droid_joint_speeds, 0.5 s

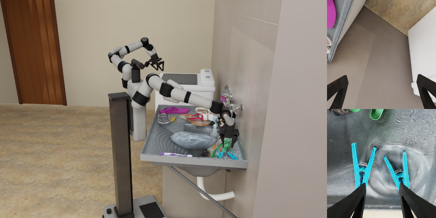R joints -57 88 -56 -61 8 -8 -77, 342 -648 58, -1 0 -100, 86 -50 -1, 43. L joints -101 95 -64 -99 -17 -82 -55, 340 339 288, 38 -8 -92, -11 99 -13, 89. Torso joints 678. Base. Camera -532 -1819 792, 36 87 -34, 92 -39 0

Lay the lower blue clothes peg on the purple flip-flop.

[-0.03, 0.09, -0.09, -0.13, 0.06, 0.12, 0.04, 0.53, 0.00, 0.00, 0.00, 0.00, 0.00, 0.00, 0.00, 0.01, 0.000, 0.000, 0.000, 0.000]
